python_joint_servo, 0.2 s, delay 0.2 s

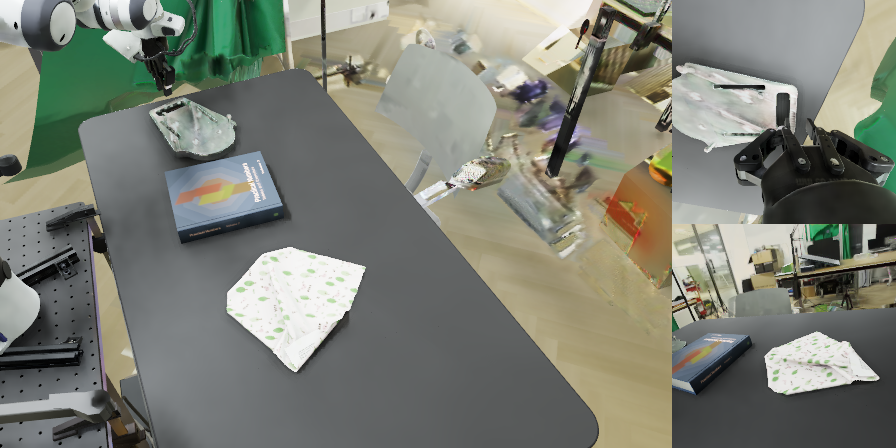R joints 48 54 12 -74 -11 127 40, 403 628 71, 0 0 -100, -37 93 0, 34. Camera 384 -771 909, 24 65 -72, 94 -35 0
arm.servo_j([0.845, 0.938, 0.213, -1.295, -0.189, 2.221, 0.692])
arm.gripper.move(0.034)

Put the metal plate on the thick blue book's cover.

arm.servo_j([0.846, 0.971, 0.209, -1.288, -0.195, 2.248, 0.694])
